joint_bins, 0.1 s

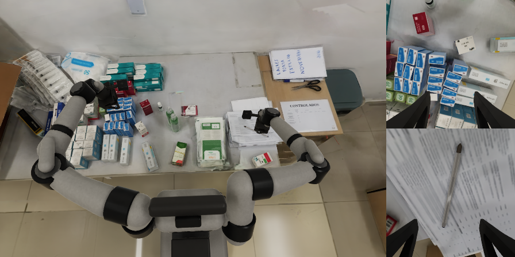R joints -48 67 -60 -95 0 35 -59, 432 -371 93, 0 -3 -100, 94 -33 1, 67. L joints -80 63 -69 -84 22 23 -74, 475 326 298, 8 -25 -97, -95 -30 0, 47. Camera -41 -17 1161, 40 0 -91, -2 -100 -1

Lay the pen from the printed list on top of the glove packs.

128 126 128 129 129 134 129 172 128 128 128 128 128 128 128 138
